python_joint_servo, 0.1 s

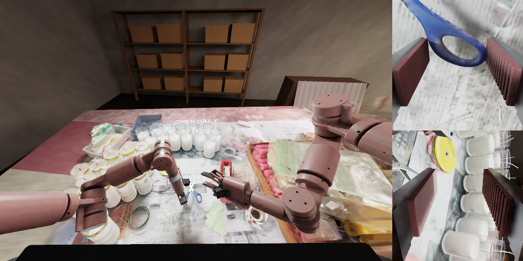R joints -7 86 -18 -124 2 83 29, 384 -39 203, 62 65 -44, 45 16 88, 37. L joints -125 -107 141 -85 -30 102 -8, 369 61 54, -9 -18 -98, -93 -34 15, 46. Torso joints 135. Base. Camera 53 2 703, 80 0 -60, -1 -100 0
right.servo_j([-0.120, 1.495, -0.311, -2.162, 0.040, 1.455, 0.501])
right.gripper.move(0.037)
left.servo_j([-2.183, -1.869, 2.455, -1.489, -0.522, 1.772, -0.144])
left.gripper.move(0.046)
torso.move(0.135)
base.move(0.000, 0.000, 0.000)

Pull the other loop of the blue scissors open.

right.gripper.move(0.038)
left.servo_j([-2.167, -1.907, 2.487, -1.482, -0.473, 1.781, -0.237])
left.gripper.move(0.036)
